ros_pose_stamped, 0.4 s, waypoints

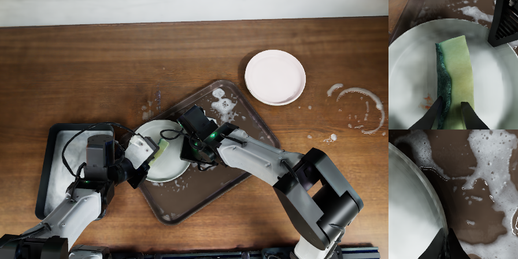R 289 19 23, 16 29 -94, -14 -94 -31, 4. L 276 134 47, 48 -55 -68, -75 -67 1, 17. Camera 32 21 894, 35 -1 -93, -3 -100 0
right_pose: {position: {x: 0.2893, y: 0.0189, z: 0.0229}, orientation: {x: -0.983, y: 0.083, z: -0.069, w: 0.151}}
right_gripper: {position: 0.0038}
left_pose: {position: {x: 0.2760, y: 0.1338, z: 0.0473}, orientation: {x: 0.836, y: -0.373, z: 0.365, w: 0.168}}
left_gripper: {position: 0.0173}

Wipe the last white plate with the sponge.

right_pose: {position: {x: 0.2897, y: 0.0188, z: 0.0230}, orientation: {x: -0.983, y: 0.083, z: -0.070, w: 0.151}}
right_gripper: {position: 0.0000}
left_pose: {position: {x: 0.3008, y: 0.1346, z: 0.0362}, orientation: {x: 0.839, y: -0.372, z: 0.360, w: 0.170}}
left_gripper: {position: 0.0000}
